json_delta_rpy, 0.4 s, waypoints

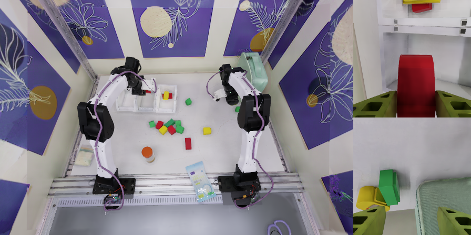R 457 -346 89, 11 -42 -90, 99 0 12, 45. L 500 178 147, 43 -20 -88, -90 3 -44, 31. Camera -112 -8 853, 51 0 -86, -2 -100 -1

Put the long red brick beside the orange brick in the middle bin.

{"right": {"position": {"x": -25.2, "y": -22.9, "z": 3.6}, "rotation": {"roll": -3.9, "pitch": 6.4, "yaw": -0.1}}, "left": {"position": {"x": 3.1, "y": 3.3, "z": 0.6}, "rotation": {"roll": 1.0, "pitch": -0.3, "yaw": 0.4}, "grip": 0.22}}
